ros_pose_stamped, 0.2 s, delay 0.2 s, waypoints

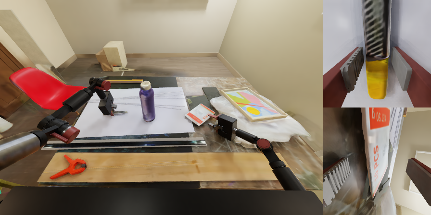R 569 -333 46, 77 50 -40, 33 22 92, 69. L 650 380 21, 10 1 -99, -99 -11 -10, 34. Base. Head 0 47. Camera 109 0 659, 68 1 -73, 1 -100 0
right_pose: {position: {x: 0.5693, y: -0.3330, z: 0.0459}, orientation: {x: 0.395, y: 0.736, z: 0.482, w: 0.264}}
right_gripper: {position: 0.0686}
left_pose: {position: {x: 0.6500, y: 0.3802, z: 0.0208}, orientation: {x: -0.745, y: 0.665, z: -0.034, w: 0.037}}
left_gripper: {position: 0.0336}
base: {forward: 0.0000, left: 0.0000, turn_left: 0.000}
head: {pan: 0.000, tilt: 0.819}

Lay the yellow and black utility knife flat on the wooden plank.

right_pose: {position: {x: 0.5769, y: -0.3252, z: 0.0442}, orientation: {x: 0.396, y: 0.735, z: 0.483, w: 0.266}}
right_gripper: {position: 0.0697}
left_pose: {position: {x: 0.6500, y: 0.3802, z: 0.0209}, orientation: {x: -0.744, y: 0.667, z: -0.034, w: 0.037}}
left_gripper: {position: 0.0212}
base: {forward: -0.0002, left: 0.0001, turn_left: 0.000}
head: {pan: 0.000, tilt: 0.817}
